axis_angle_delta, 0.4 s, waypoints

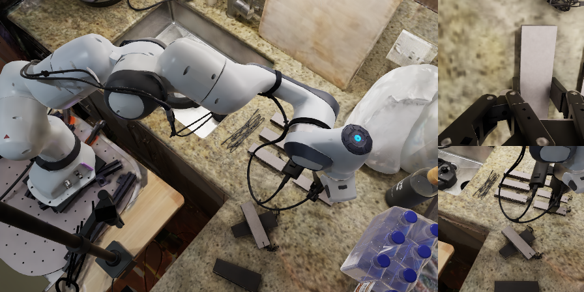R 677 349 164, 0 -1 -100, 0 100 -1, 34. Camera 627 -63 1157, -24 33 -91, 81 59 0

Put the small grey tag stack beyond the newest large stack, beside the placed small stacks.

position: -0.1 0.2 -0.1; rotation: 0.99 -0.14 -0.04 0.7; gripper: 0.0
